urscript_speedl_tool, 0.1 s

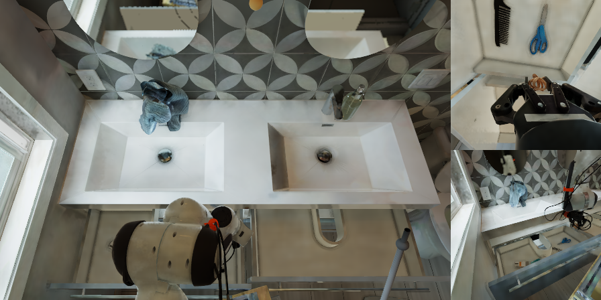R 42 1239 241, 16 99 2, -16 1 99, 42. Camera 1098, 0 89 46, 100 0 0

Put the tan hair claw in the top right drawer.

speedl(in_tool([-0.124, -0.022, 0.017, -0.09, 0.09, 0.02]), a=5)
rq_move(249)
